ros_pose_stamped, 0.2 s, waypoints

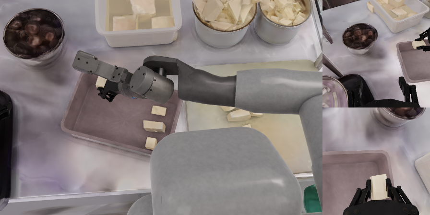R 459 206 106, 43 50 -75, 89 -38 26, 28. L 360 439 233, 76 -31 -57, -37 -93 1, 72. Camera -32 81 1051, 40 -2 -92, -6 -100 0
right_pose: {position: {x: 0.4585, y: 0.2055, z: 0.1062}, orientation: {x: -0.756, y: -0.551, z: -0.345, w: 0.080}}
right_gripper: {position: 0.0278}
left_pose: {position: {x: 0.3604, y: 0.4393, z: 0.2328}, orientation: {x: 0.872, y: -0.165, z: 0.452, w: 0.094}}
left_gripper: {position: 0.0724}

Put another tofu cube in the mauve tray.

right_pose: {position: {x: 0.4623, y: 0.2299, z: 0.0622}, orientation: {x: -0.777, y: -0.515, z: -0.356, w: 0.059}}
right_gripper: {position: 0.0266}
